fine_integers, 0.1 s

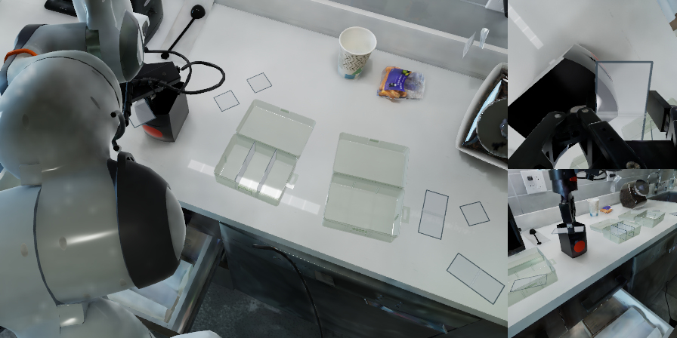R 541 151 134, -2 2 -100, -60 80 3, 50. Camera -1 -151 962, 45 4 -89, 9 -100 0
54055,15130,13364,9923,-29717,-404,5005

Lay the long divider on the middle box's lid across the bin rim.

54525,14647,13356,9557,-29927,6,939
